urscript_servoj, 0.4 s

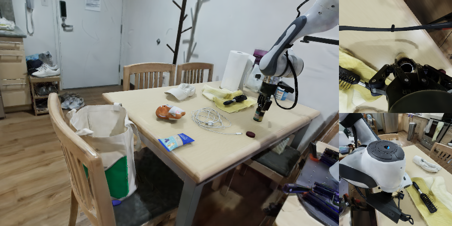R joints -18 23 -13 -135 13 157 -77, 417 -281 51, -1 0 -100, -57 82 0, 48. Camera 143 820 433, 57 -70 -42, -72 -68 15
servoj([-0.3221, 0.3994, -0.2338, -2.3612, 0.2223, 2.7340, -1.3358])
rq_move(116)

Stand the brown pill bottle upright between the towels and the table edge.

servoj([-0.3394, 0.4046, -0.2195, -2.3553, 0.2263, 2.7409, -1.3413])
rq_move(46)
